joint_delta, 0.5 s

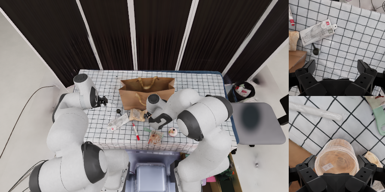R joints 19 14 11 -147 -27 166 151, 396 2 57, 14 0 -99, -63 77 -8, 85. L joints 7 -26 13 -154 7 129 135, 359 375 241, 1 0 -100, -25 97 0, 85. Camera -95 27 1182, 50 3 -86, 4 -100 -1

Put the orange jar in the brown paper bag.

R512531489521506508501500 L500500500500500500499499
